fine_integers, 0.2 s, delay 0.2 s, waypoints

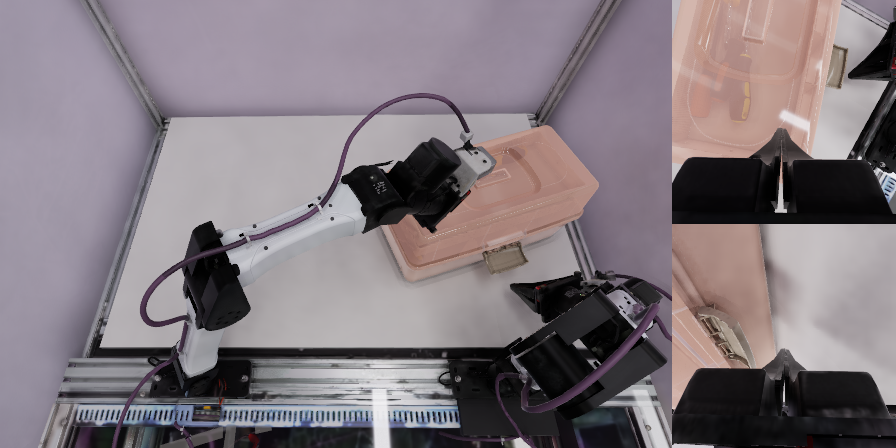R 184 -367 63, 69 24 -68, -65 -20 -73, 0. L 268 -178 234, 38 -68 -62, -87 -49 0, 0. Camera -126 11 858, 51 2 -86, 1 -100 -2
18374,-36730,6341,-19441,14126,-5902,0,26788,-17839,23383,21551,-12535,10317,0

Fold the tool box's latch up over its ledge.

18463,-36579,6621,-19228,13915,-6108,0,26720,-17873,22654,21654,-12777,10057,0
